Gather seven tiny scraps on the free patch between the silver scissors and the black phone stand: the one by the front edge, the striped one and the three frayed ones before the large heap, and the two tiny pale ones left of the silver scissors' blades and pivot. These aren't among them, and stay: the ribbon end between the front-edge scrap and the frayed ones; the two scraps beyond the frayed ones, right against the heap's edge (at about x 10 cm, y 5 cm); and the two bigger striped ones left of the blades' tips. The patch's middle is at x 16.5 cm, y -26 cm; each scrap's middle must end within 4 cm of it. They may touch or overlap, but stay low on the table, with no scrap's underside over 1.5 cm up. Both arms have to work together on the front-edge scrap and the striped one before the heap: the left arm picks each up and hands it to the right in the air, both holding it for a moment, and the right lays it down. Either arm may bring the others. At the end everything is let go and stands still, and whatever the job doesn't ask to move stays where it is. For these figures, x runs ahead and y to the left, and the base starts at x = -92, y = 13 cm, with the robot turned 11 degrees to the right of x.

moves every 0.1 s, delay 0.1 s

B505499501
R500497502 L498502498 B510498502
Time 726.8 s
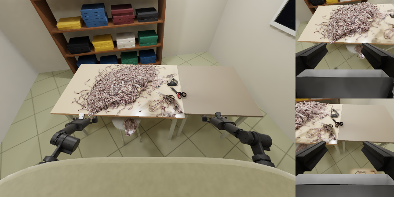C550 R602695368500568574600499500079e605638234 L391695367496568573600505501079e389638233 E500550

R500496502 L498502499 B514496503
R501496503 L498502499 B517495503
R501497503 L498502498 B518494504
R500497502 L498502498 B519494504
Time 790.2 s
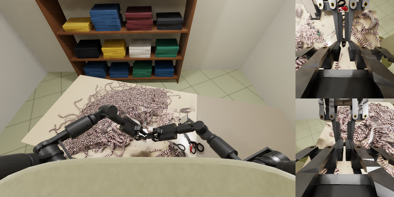C550 R496706337421560510513501599005e593628270 L493708337560579492487500401020e405619287 E500550

hold
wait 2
R505503501500501500500 L496501501
R511505502500502499500 L493501501
R513505502500502499500 L492501501
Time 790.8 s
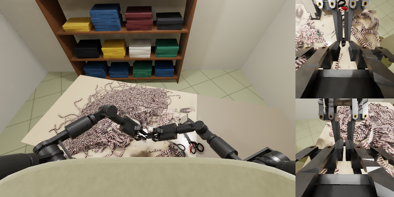C550 R497706338421560510513500599005e593628269 L493708337560579492487500401021e405619287 E500550

R509504501 L495501501
R508505503500503500500 L496502500
R510506505500504500500 L495503500500499501500
R511507506499505499500 L495503500500499502500
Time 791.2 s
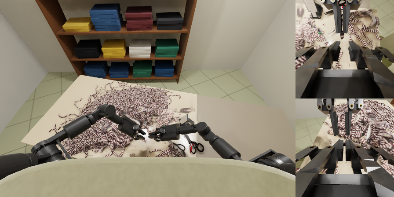C550 R501708339422561513517500599005e595629268 L490708338560579493487501401021e403619287 E500550

R510505506499504499500 L496503500
R510505505500504500500 L496504500499498503500
R511506506500504500500 L496506499499497504500
R511507506500504499500 L497507499500498504500
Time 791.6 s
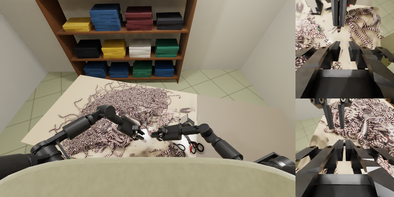C550 R505710341423562517523501597005e597630266 L489709338558581494490499401021e403620286 E500550

R509505506500504499500 L497506499500498504500
R510506505500504499500 L497505500500498504500
R511507506500505499500 L497507500500497504500
R512507507499505499500 L497508499500497505500
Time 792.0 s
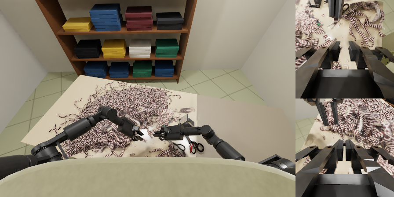C550 R510712344425563522529500596005e598630264 L487712338553585495494498400021e403620286 E500550

R509505505499504500500 L497506499500498504500e499499502
R510505505500504500500 L497505499500498504500e498498503
R511506506500504499500 L496507499499497504500
R512507506499504499500 L496507500500497505500
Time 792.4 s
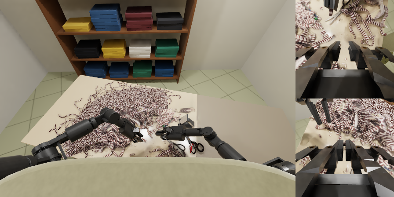C550 R514715346427564526535501594005e599631263 L486715337548588496498497400021e404620286 E500550

R509506505499504500500 L497506500500497504500
R510506506500504500500 L498506499500498504500
R511506506500505499500 L497507499500497504500
R511506506500505499500 L497507499500497505500
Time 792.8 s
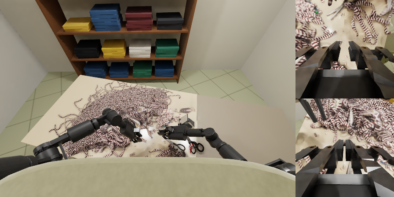C550 R518717349430564530541501591005e599631262 L484717338542591499503497400021e405620286 E500550

R509506505500503499500 L497506499499498504500
R510506506499504499500 L498506500499498504500
R511506506499505499500 L497507500500497504500
R512506507500505500500 L497507499500497504500
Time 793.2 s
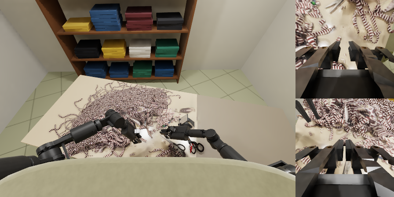C550 R522719351432565534546501589005e600632261 L483720337537593500507497400021e408620286 E500550

R510506505500504500500 L497506500500497504500
R509506505500504499500 L497506499500497504500
R510506506500504499500 L497506499500497505500
R511506506499504499500 L497507499499497505500
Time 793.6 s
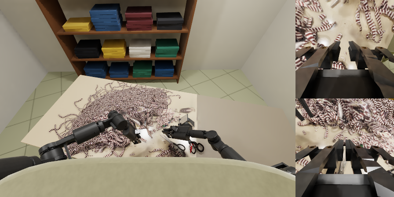C550 R527721354435566538552501586005e600632260 L482722337531595501513497401021e410620286 E500550

R510505506499504500500 L498506500499498504500
R510506506500504500500 L497506500500498504500
R511507506500505499500 L497506499500497504500
R511506506500505499500 L496507499500497505500
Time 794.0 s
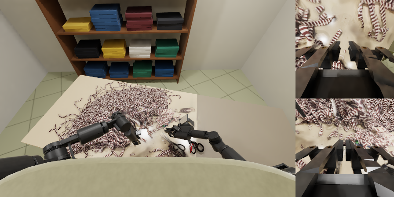C550 R532724357439567542557501582005e600632260 L480725337525597501517497401021e414619286 E500550

R509505505500504499500 L497506500500498504500
R510505506499504500500 L498506500500498504500
R511506506499504500500 L497506500499497504500
R512507507500505499500 L497506499499497505500
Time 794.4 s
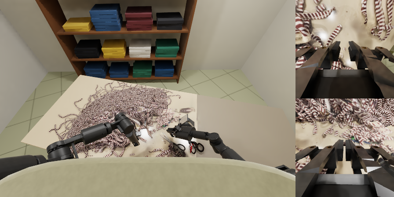C550 R536727358442568545562501579005e600632260 L479728336518598501521497402021e418618286 E500550

R509505506500504499500 L498505500500497504500
R509505505500504500500 L498506500500497504500
R511506506500504499500 L497507500500497504500
R512507506499505499500 L498506500500497504500
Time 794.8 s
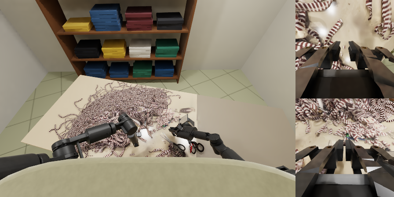C550 R541729361446568549567500575005e599632260 L477731336512599501526498403021e423616287 E500550

R509505505499504500500 L498505499500498504500
R508505505500503500500 L499504500500498503500
R509506506500503499500 L499504500500498503500
R508506505500504500500 L499504500500498503500
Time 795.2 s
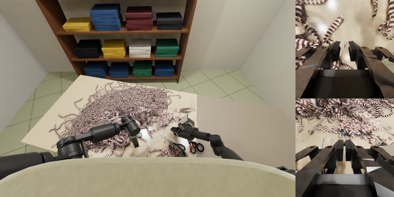C550 R545731363449569551571500571005e598632261 L476733335506600501529499404021e428613288 E500550

R507505505500503500500 L500503500
R506505504499503500500 L499503501500499502500
R505505503 L499504500e510489506
R504505502 L501503501
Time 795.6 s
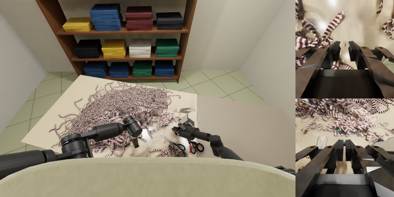C550 R548734365451570552573500568005e597631263 L475734335503600501531501405021e433610290 E500550

R503505502 L500503501
R503505503e500504503 L500504500e499506499
R503504503e501504502 L500504500e499506499
R503505501 L500504501
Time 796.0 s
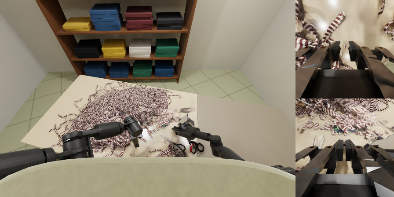C550 R549735366452570553574501567005e596631265 L476735336503600502531501405021e434608291 E500550

R502504501 L500503500
R502503502 L500503500
R502503502e502504501 L500503500e499506499
R502503502e502504500 L500503501e498506499
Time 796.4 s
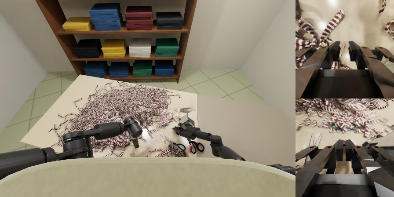C550 R550736366452570553574500567005e596630266 L476735335503600502531501405021e435607291 E500550

R501503500 L500502500
R501502500 L500502500
R501503501 L499504500
R501504501e501505500 L500505500e499506500
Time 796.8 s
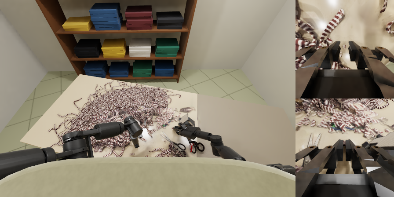C550 R551736368452570553574500567005e595631268 L475736337503600502530501405021e434608294 E500550

R501503501e506512494 L500505500e498511500
R501505500 L500505500
R501504500 L500504500
L500502501
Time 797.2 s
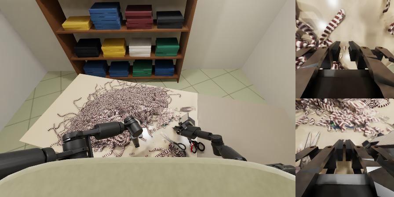C551 R553736362452570553574500567005e598632261 L477736331503600502531501405021e436609287 E500550

L501501501
L501501500
Le498505498
Le498505498
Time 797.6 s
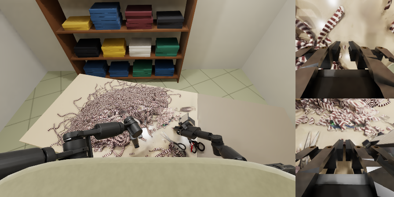C551 R553737362452570553574500567005e598631262 L477737331503600502531501405021e437608287 E500550

Le498505498
R500501500500500500528
R500501500500500500528
R500500500500500500521
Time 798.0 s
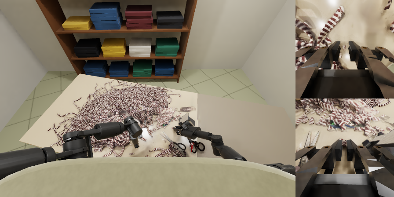C551 R553737362452570553574500567019e598631262 L477737331503600502531501405021e437608287 E500550

hold
hold
hold
hold
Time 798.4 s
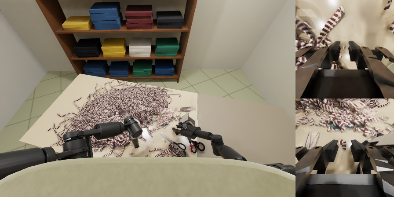C551 R553736362452570553574501567032e599632261 L477737331503600502531501405021e437608287 E500550

R501491499
R501482498
R504471492
R506464487
R507461484501498498500
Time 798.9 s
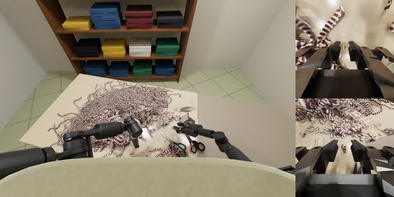C551 R554725362452569554576502565032e607634253 L477737331503600502531501405021e437608287 E500550

R507459483
R507458484
R507458484
R505467488
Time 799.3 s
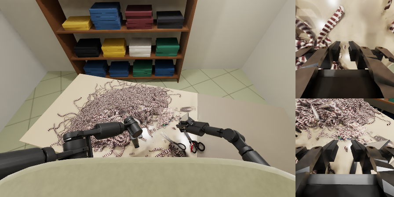C551 R556707355451569553575501567032e621634244 L477737331503600502531501405021e437608287 E500550

R505477491
R503489495
R501498498
hold
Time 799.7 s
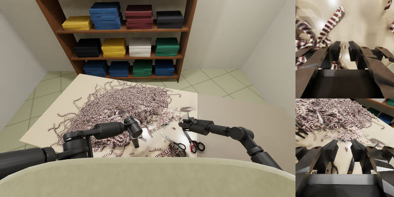C551 R557698353452569554574500567032e625633241 L477737331503600502531501405021e437608287 E500550

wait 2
L500502501500503500500
L501503501499507501500
L501504500499505501500e498512500
R501502501 L501506500e497514498
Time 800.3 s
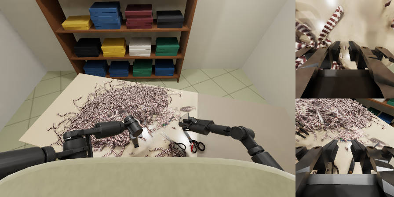C551 R557697352452569553574500567032e626633241 L478736331502600501526501403021e437608288 E500550

L500503500
R500497500 L500503500
R500498500 L501504500e499506499
R500500500 L501505501
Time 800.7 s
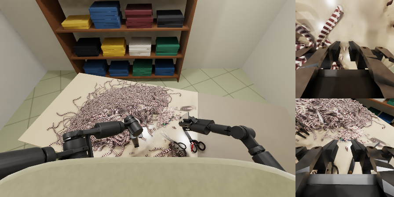C550 R553694358452569554575500567032e621632246 L473734338503600501524501403021e432607294 E500550

L500504500
L500503500
L500502499
L500503500
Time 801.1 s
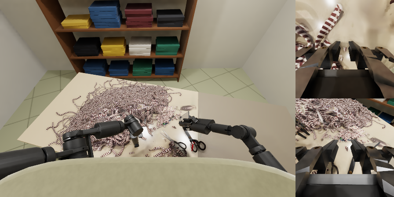C550 R554693360452570553574500567032e623632248 L475734339502600501525501403021e434607295 E500550

L500503500
L500502500
L500500500
hold
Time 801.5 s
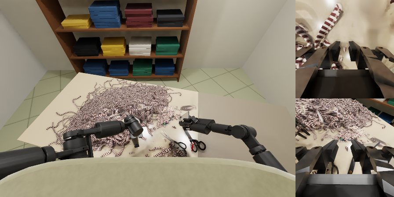C550 R554693360452570553574500567032e623631248 L475734339502600501525501403022e434606296 E500550

hold
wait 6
L500501500500500500495
L500501500500500500495
L500500500500500500495
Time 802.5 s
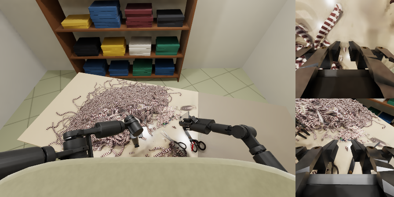C550 R554693360452570553574500567032e623631248 L475734339502600501525500403020e434606296 E500550

L500500501500500500494
L500501500500500500495
L500501500500500500495
L500500500500500500495
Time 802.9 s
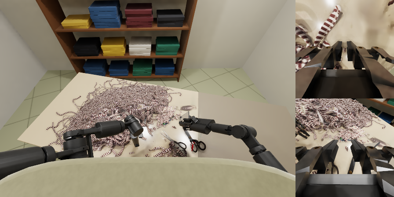C550 R554693360452570553574500567032e623631248 L476734339503600501525500403012e434606296 E500550

L500500500500500500495
L499501500500500500495
hold
hold
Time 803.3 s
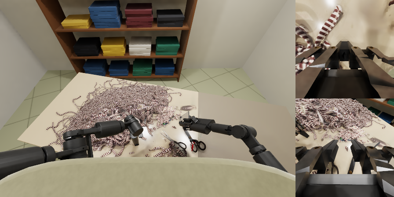C550 R554693360452570553574500567032e623631248 L475734339503600501525500403000e433606296 E500550

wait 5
L499493499500500500512
L498486498500500500512
L494492498500501501522
L494500498500500501514
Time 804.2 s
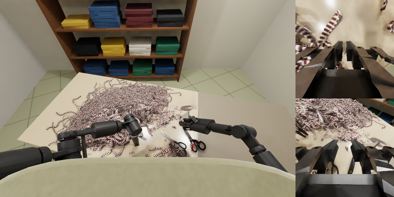C550 R554693360452570553574500567032e623631248 L475730338503600501525500403011e427610296 E500550

L497501497500500500508e496512490
L497500497e496514488
L496501496
L497501498
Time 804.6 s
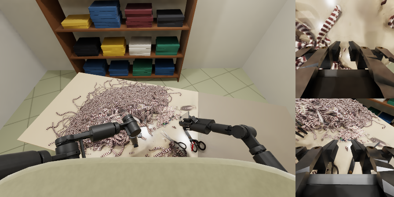C550 R554693360452570553574500567032e623631248 L474730337503600501525501403021e424613293 E500550

L498501500
Le504503496
Le504503495
hold
